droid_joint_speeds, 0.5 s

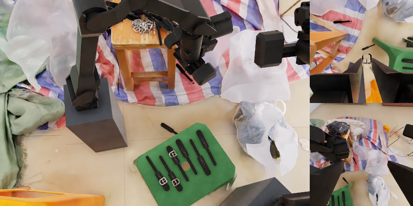R joints -35 70 74 -45 -1 -1, 277 -91 282, 59 48 -65, 63 -78 0, 86. L joints 9 109 66 -46 2 -14, 254 101 3, 0 -4 -100, -42 -91 4, 16. Camera -145 -42 742, 31 21 -93, 53 -85 -2

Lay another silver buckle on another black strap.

[0.00, 0.00, 0.00, 0.00, 0.00, 0.00, 0.00, -0.95, 0.10, -0.23, 0.34, -0.11, -0.82, 0.85]
